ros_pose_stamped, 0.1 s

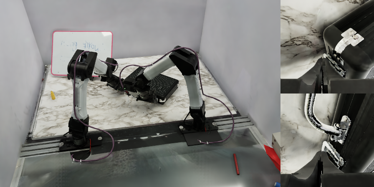R 218 -111 25, 44 -27 -86, 74 -43 51, 0. L 358 37 23, 35 -47 -81, 50 -63 59, 0. Camera -797 143 928, 77 -13 -63, -17 -99 0
right_pose: {position: {x: 0.2181, y: -0.1112, z: 0.0245}, orientation: {x: 0.836, y: 0.479, z: 0.127, w: 0.235}}
right_gripper: {position: 0.0000}
left_pose: {position: {x: 0.3585, y: 0.0373, z: 0.0226}, orientation: {x: 0.898, y: 0.311, z: 0.093, w: 0.296}}
left_gripper: {position: 0.0000}

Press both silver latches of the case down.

right_pose: {position: {x: 0.2204, y: -0.1143, z: 0.0275}, orientation: {x: 0.833, y: 0.479, z: 0.128, w: 0.245}}
left_pose: {position: {x: 0.3608, y: 0.0359, z: 0.0243}, orientation: {x: 0.897, y: 0.310, z: 0.096, w: 0.300}}
left_gripper: {position: 0.0005}
